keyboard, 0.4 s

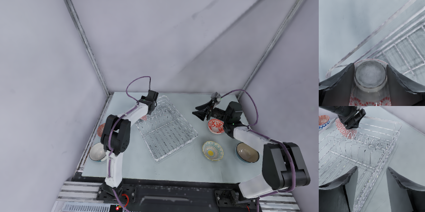R 211 604 481, -84 4 53, 54 9 84, 42. L -126 721 585, -29 67 68, 87 48 -10, 49. Camera 830, -1 76 65, 100 1 0

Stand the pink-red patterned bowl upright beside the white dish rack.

R> a10 w9 i2 q1 j1 L> r2 s2 k5 e1 j3 x40
